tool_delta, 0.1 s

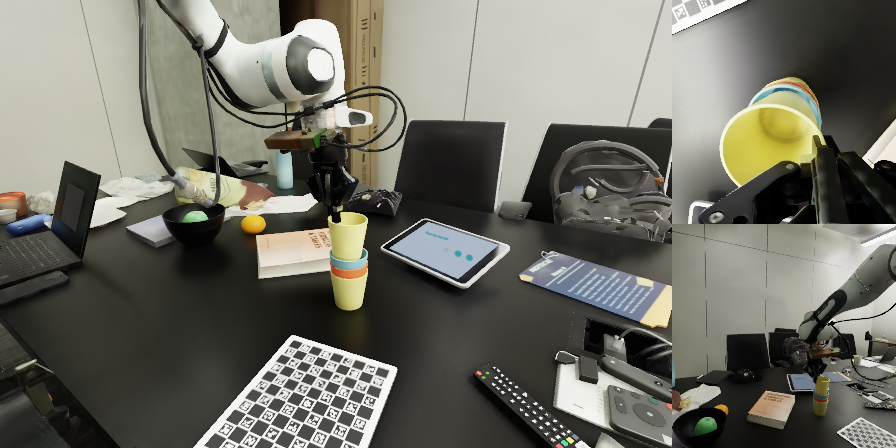R -4 239 658, 10 99 -9, -70 13 71, 3. Camera 427, 0 36 93, 100 1 0

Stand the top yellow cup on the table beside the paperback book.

R515509462502501498497
